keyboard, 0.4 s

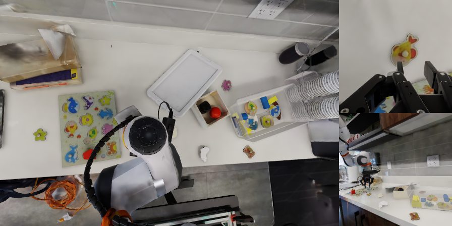R -25 625 10, -8 100 2, -19 0 -98, 34. Camera 700, 16 97 17, 99 -17 0

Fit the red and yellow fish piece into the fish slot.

> w1 l1 x3
